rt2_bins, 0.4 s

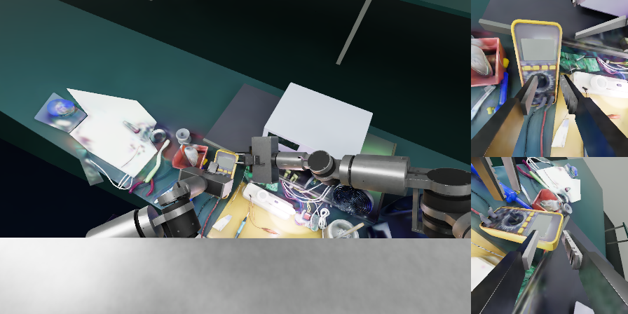R 450 -13 167, 35 73 -59, 84 3 54, 28. L 394 52 149, 52 -32 -79, -36 -92 13, 28. Base. Camera 83 2 869, 47 0 -88, 0 -100 0

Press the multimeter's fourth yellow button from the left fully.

1 128 128 128 128 128 128 163 128 128 128 128 128 128 164 128 128 128
